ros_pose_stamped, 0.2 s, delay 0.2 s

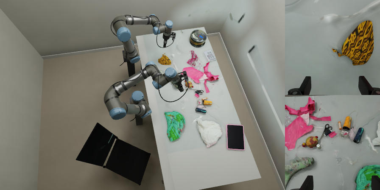R 378 -361 435, 47 2 -88, 1 -100 -1, 88. L 396 270 187, -1 0 -100, -35 -94 1, 77. Camera -65 -995 1866, 6 39 -92, 99 -16 0
right_pose: {position: {x: 0.3783, y: -0.3606, z: 0.4345}, orientation: {x: -0.970, y: -0.006, z: -0.241, w: 0.007}}
right_gripper: {position: 0.0876}
left_pose: {position: {x: 0.3958, y: 0.2696, z: 0.1871}, orientation: {x: 0.984, y: -0.176, z: -0.004, w: 0.002}}
left_gripper: {position: 0.0772}

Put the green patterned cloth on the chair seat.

left_pose: {position: {x: 0.4031, y: 0.3449, z: 0.2653}, orientation: {x: 0.989, y: -0.149, z: -0.003, w: 0.002}}
left_gripper: {position: 0.0842}
